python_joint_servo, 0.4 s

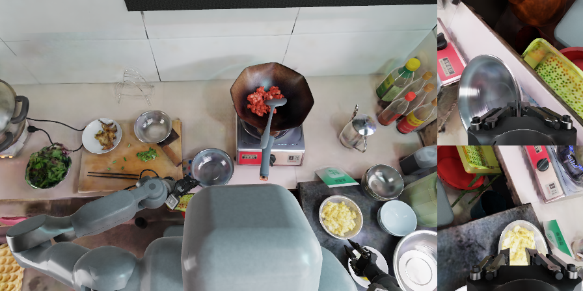R joints 9 -68 -99 119 -16 34 -3, 89 -468 155, 69 13 -71, 70 -35 62, 27. L joints 25 -32 47 -117 35 11 35, 361 55 56, 33 -53 -78, -56 56 -61, 7. Camera 8 1 1255, 40 -3 -92, -4 -100 1
right.servo_j([0.166, -1.195, -1.736, 2.082, -0.288, 0.594, -0.045])
right.gripper.move(0.027)
left.servo_j([0.436, -0.566, 0.829, -2.047, 0.617, 0.186, 0.604])
left.gripper.move(0.007)

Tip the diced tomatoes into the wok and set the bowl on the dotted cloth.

right.gripper.move(0.028)
left.servo_j([0.461, -0.592, 0.847, -1.990, 0.638, 0.169, 0.559])
left.gripper.move(0.000)
